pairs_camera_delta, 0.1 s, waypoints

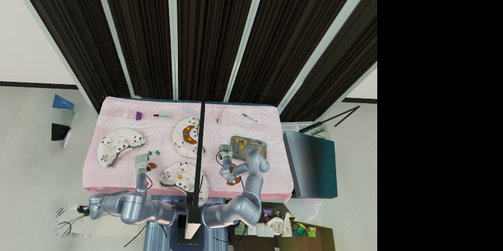R 220 204 1461, -39 45 80, 7 -85 52, 16, tips -18 97 114, -36 116 137, -40 79 98, -50 82 79, -68 78 74. L -256 253 1381, 30 40 86, -26 -84 48, 59, tips -9 82 127, 6 134 142, 15 78 86, 28 81 72, 46 79 68. Camera 1382, 3 -51 -86

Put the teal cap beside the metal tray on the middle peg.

R: position x=-29 y=-1 z=-38 rotation rx=+0.4 ry=-4.4 rz=-7.4 grip=-8 | L: position x=+0 y=+0 z=-1 rotation rx=+0.2 ry=+0.0 rz=+0.0 grip=-1 middle middle_x=+0 middle_y=+0 middle_z=+0 ring ring_x=+0 ring_y=+0 ring_z=+0
